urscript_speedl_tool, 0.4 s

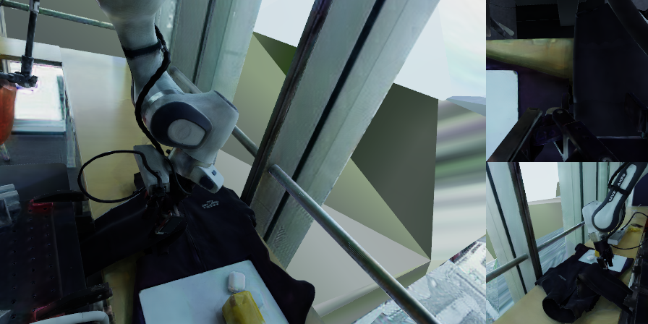R -81 496 475, -29 94 -17, -51 0 86, 60. Camera 608, 15 48 86, 96 -29 0

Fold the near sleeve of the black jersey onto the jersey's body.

speedl(in_tool([0.065, -0.002, 0.086, 0.00, -0.23, -0.01]), a=5)
rq_move(81)
